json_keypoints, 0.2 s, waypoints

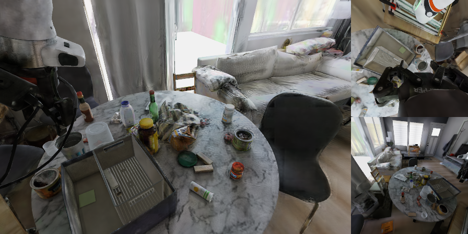R 321 -84 325, -14 23 -96, -27 93 26, 88. Camera 238 -521 584, 66 47 -59, 58 -82 0
{"arm": {"points": [338.1, -111.3, 440.5, 335.5, -134.1, 310.9, 306.2, -34.0, 338.9]}}

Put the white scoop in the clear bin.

{"arm": {"points": [336.3, -71.3, 427.8, 336.0, -84.5, 301.3, 307.8, -7.5, 321.5]}}
